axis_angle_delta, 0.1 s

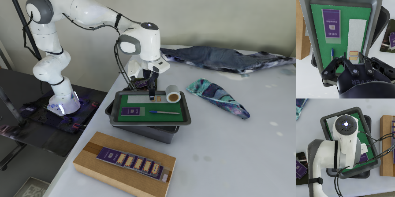R 599 -9 165, 3 1 -100, -36 93 0, 53. Camera 805 -671 714, -25 73 -64, 95 32 0

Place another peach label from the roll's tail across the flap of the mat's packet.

position: 0.6 1.6 0.1; rotation: -0.21 0.72 -0.66 2.5; gripper: 5.2
